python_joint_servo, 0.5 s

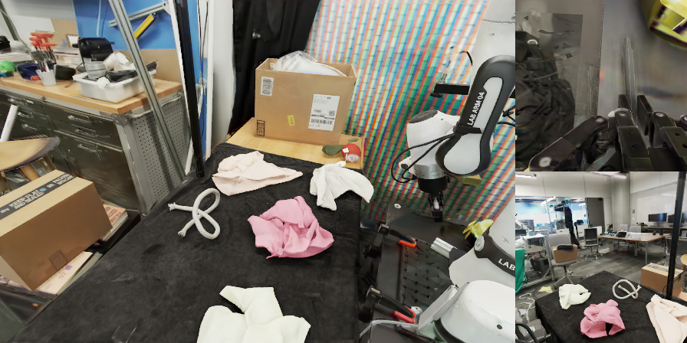R joints -26 15 -34 -165 -51 160 -15, 74 -251 -5, -43 -6 -90, -12 99 -1, 9. Camera 292 545 540, 40 -72 -56, -86 -51 4
arm.servo_j([-0.449, 0.260, -0.592, -2.876, -0.888, 2.796, -0.261])
arm.gripper.move(0.009)

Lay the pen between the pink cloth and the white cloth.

arm.servo_j([-0.441, -0.139, -0.584, -2.909, -0.771, 2.460, -0.433])
arm.gripper.move(0.000)
